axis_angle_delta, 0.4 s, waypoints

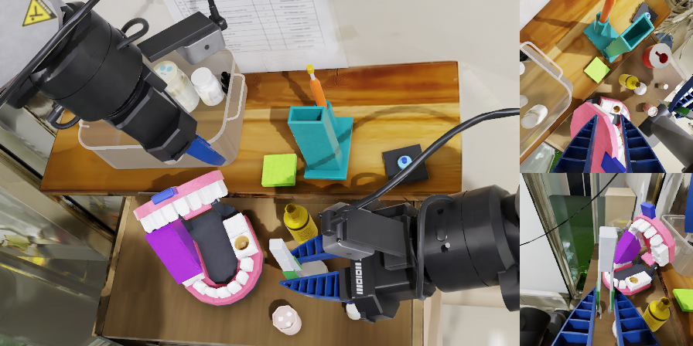R 338 -21 84, -9 94 -34, 99 11 2, 19. L 456 81 144, 0 -30 -95, -66 -72 22, 30. Camera 151 -195 717, 42 31 -85, 14 -95 -28

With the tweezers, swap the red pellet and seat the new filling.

right position: -2.0 2.0 -0.6; rotation: -0.53 0.07 -0.85 0.2; gripper: 1.5
left position: 0.0 0.0 0.0; rotation: 0.84 -0.48 -0.27 0.1; gripper: 3.0
